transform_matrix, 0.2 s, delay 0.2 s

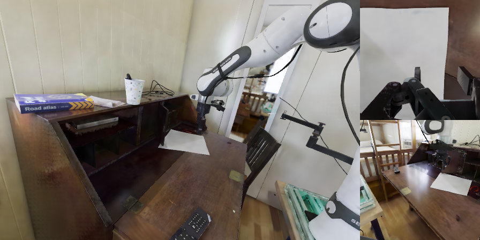R 550 -299 128, -1 1 -100, -40 92 2, 55. Camera 386 491 447, 32 -89 -33, -91 -39 17
matrix: -0.916 -0.401 -0.009 0.550 -0.401 0.916 0.014 -0.299 0.003 0.016 -1.000 0.128; gripper: 0.055

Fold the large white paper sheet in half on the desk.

matrix: -0.914 -0.406 -0.007 0.584 -0.406 0.914 0.008 -0.264 0.003 0.010 -1.000 0.065
